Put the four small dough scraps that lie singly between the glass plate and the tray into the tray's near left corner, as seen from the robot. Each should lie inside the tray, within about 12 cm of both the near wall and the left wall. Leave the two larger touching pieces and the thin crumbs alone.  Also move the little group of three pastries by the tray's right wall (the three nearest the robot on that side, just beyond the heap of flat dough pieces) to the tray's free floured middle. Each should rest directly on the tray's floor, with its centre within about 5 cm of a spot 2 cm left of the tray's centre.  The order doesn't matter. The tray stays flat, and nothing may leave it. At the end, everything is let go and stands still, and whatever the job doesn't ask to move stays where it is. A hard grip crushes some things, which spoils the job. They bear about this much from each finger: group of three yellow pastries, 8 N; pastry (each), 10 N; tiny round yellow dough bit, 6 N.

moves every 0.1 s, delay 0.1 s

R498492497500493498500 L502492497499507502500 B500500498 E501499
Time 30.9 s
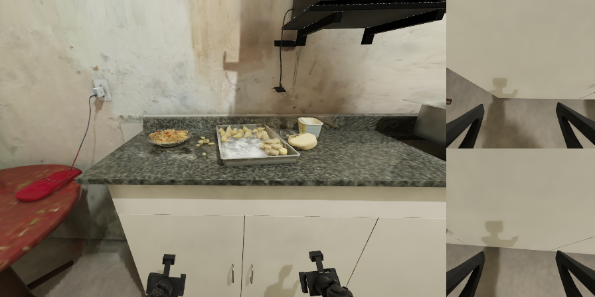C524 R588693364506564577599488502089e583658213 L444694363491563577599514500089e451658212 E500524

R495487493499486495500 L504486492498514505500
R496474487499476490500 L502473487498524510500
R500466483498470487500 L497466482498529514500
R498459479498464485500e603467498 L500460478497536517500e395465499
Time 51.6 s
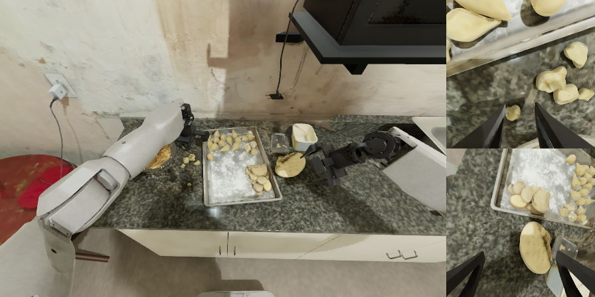C550 R570633332451585520473464589089e657602233 L457664389500600500474500403036e417602288 E500550

L476488515
L480510511
L492522503e502499501
L501524496e503501500
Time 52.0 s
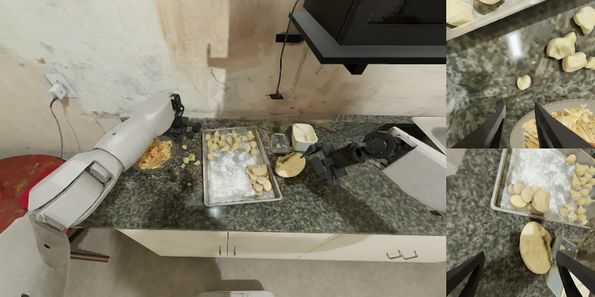C550 R570633332451585520473464589089e657602233 L447663394500600501476501403036e416599290 E500550

L505514498
L504506502
L502504502
L502504500
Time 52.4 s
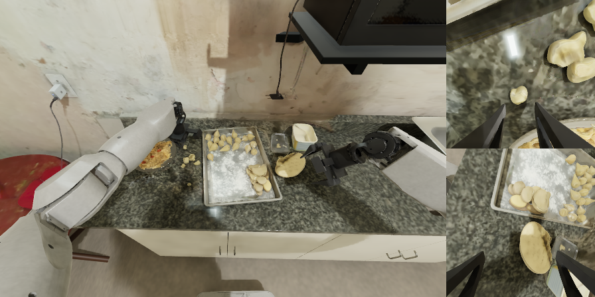C550 R570633332451585520473464589089e657602233 L448668393500600500475500403036e417599290 E500550

L503502500
L503501500
L503501500
L503501500
L504500500
L503500500
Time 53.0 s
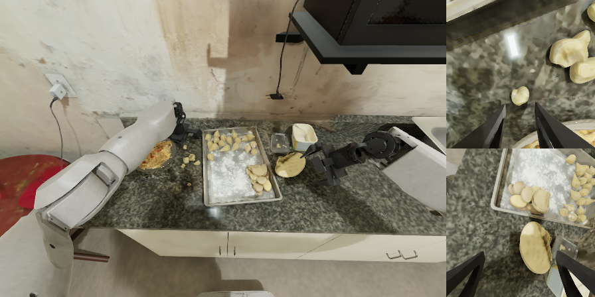C550 R570633332451585520473464589089e657602233 L448668393500600500475500403036e417599290 E500550

hold
hold
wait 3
L500503500
L500508499
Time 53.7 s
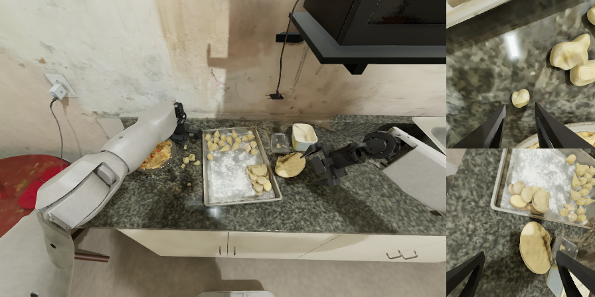C550 R570633332451585520473464589089e657602233 L449669393501600500475500403036e418600290 E500550

L501510499
L502509498
L502506499
L501504499
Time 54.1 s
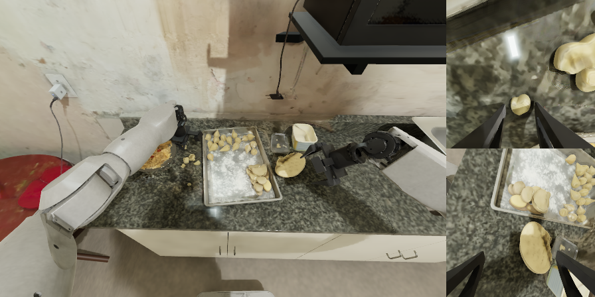C550 R570633332451585520473464589089e657602233 L449672393501600500475501403036e419601290 E500550

L500502500500500500495
L500501500500500500495
L500500500500500500490
L501499499500500500490
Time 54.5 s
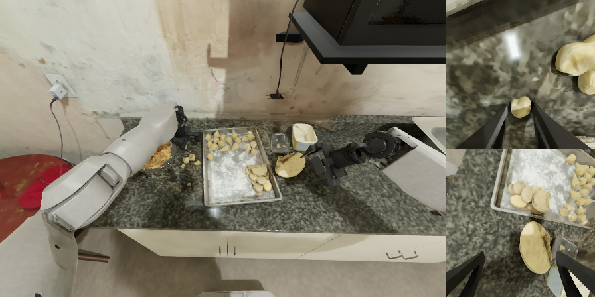C550 R570633332451585520473464589089e657602233 L449673393501600500475501403028e419601290 E500550

L501499499500500500490
L501500499500500500493
L500500499500500500495
hold
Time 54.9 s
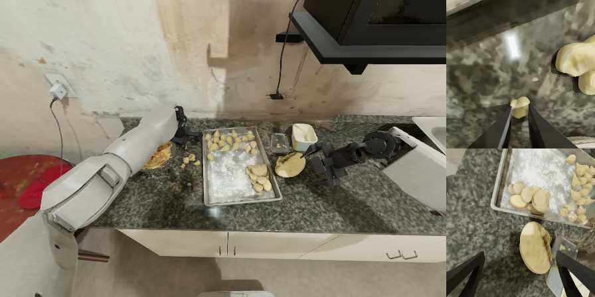C550 R570633332451585520473464589089e657602233 L449673393501600500475501403018e419601290 E500550

hold
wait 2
L500492500
L500486500
L499474501
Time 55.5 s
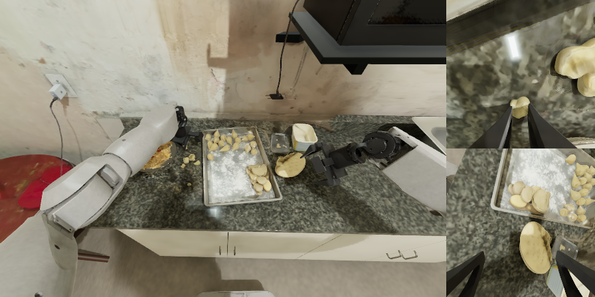C550 R570633332451585520473464589089e657602233 L450672393501600500475501403018e419601290 E500550

L497465502
L497465504
L497471505
L498485502
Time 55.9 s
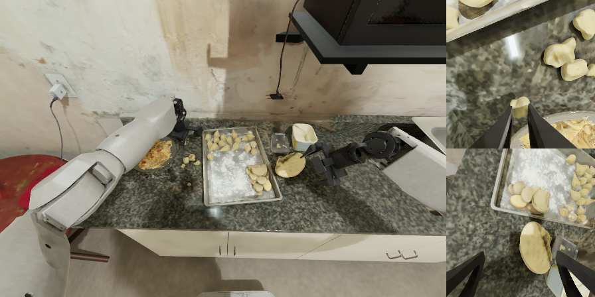C550 R570633332451585520473464589089e657602233 L450662393501600500475501403018e416598290 E500550

L499494500e495493501
L498498500e496494501
L497497501
L497494502
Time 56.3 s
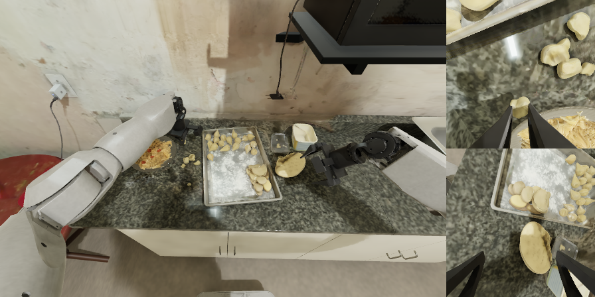C550 R570633332451585520473464589089e657602233 L450661392501600499474500403018e414597290 E500550

L498495502
L499497501
L499498501
hold
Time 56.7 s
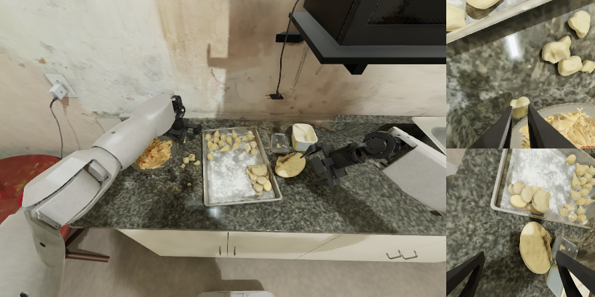C550 R570633332451585520473464589089e657602233 L449660393501600500475500403018e414596290 E500550

hold
hold
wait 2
L507499489
L514499479
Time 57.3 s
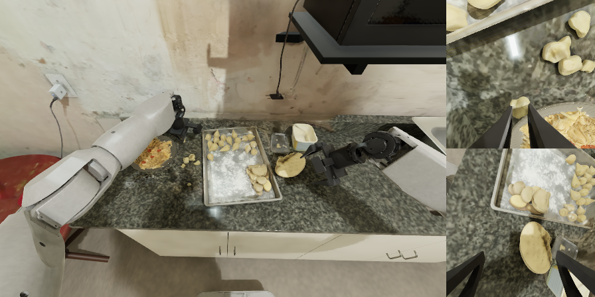C550 R570633332451585520473464589089e657602233 L450659393501600501475501403018e412597289 E500550

L525499460
L532503445
L536503437
L536503437e475503479
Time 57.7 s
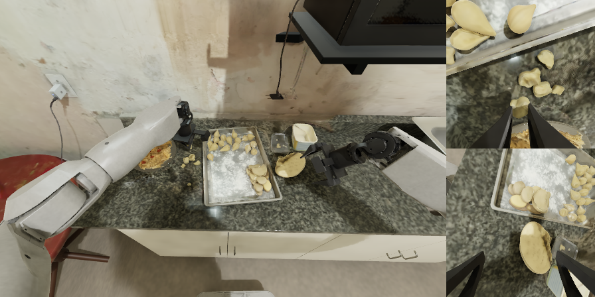C550 R570633332451585520473464589089e657602233 L463658375502600501476502403018e405599283 E500550

L536502438e479500483
L536499439
L537495442
L537499440
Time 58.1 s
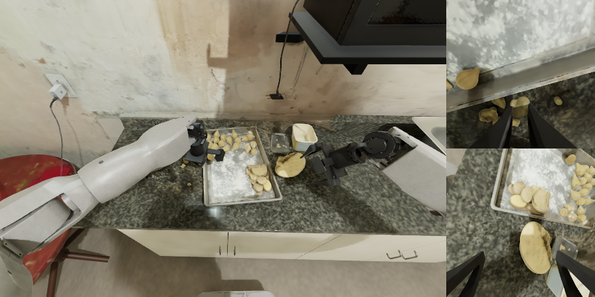C550 R570633332451585520473464589089e657602233 L476658354501600501476501403018e399601277 E500550

L536504440
L535507441e498503495
L524515460e501505496
L514522478
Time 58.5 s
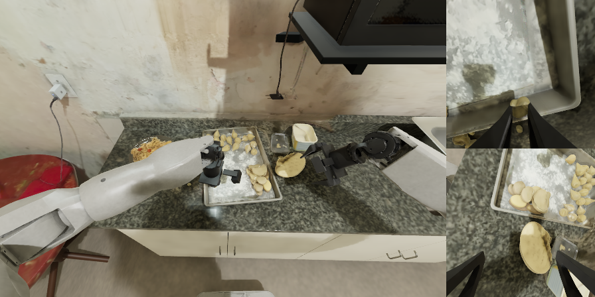C550 R570633332451585520473464589089e657602233 L491662329501600499474499403018e398604273 E500550

L505521496
L503521496
L503516497
L502512499
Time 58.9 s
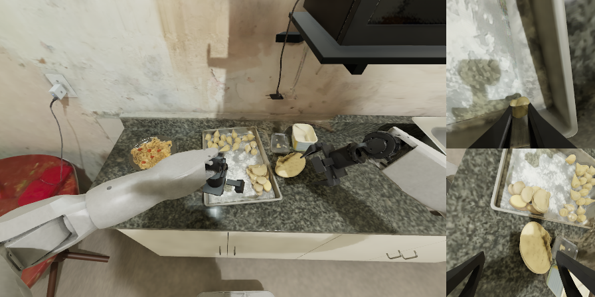C550 R570633332451585520473464589089e657602233 L491668329501600500476501403018e399606271 E500550

L502509499
L502507499
L502503499500501500514
L502501499500501500514
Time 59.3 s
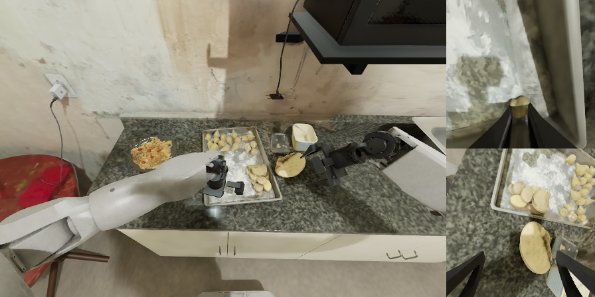C550 R570633332451585520473464589089e657602233 L491671329501600500476501403020e400608271 E500550

L502501499500501500509
hold
hold
hold
